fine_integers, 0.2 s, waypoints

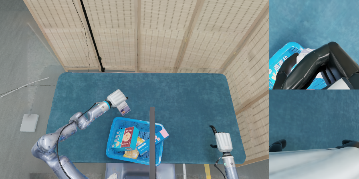R 331 -421 177, 44 38 -81, 86 9 51, 106, tips -12 68 138, -18 161 138, -24 80 86, -35 82 68, -53 81 63. L 503 149 237, 6 -9 -99, 63 -77 11, 61, tips 4 85 127, 19 137 143, 23 76 89, 35 81 71, 51 82 61. Camera 58 25 1273, 47 3 -88, 4 -100 -1
33134,-42064,17708,18310,22367,9178,10599,-1224,6819,13819,-1817,16093,13768,-2374,7972,8634,-3543,8240,6772,-5288,8105,6313,50296,14910,23651,28570,10263,368,6141,360,8511,12742,1890,13694,14271,2302,7554,8879,3480,8139,7111,5064,8162,6101

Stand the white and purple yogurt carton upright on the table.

33134,-42064,17708,18310,22367,9177,10600,-1224,6818,13820,-1817,16093,13768,-2374,7972,8634,-3543,8240,6772,-5288,8104,6314,51756,11713,23754,29695,8008,1720,1763,363,8494,12757,1889,13696,14271,2302,7554,8879,3480,8139,7110,5064,8162,6101
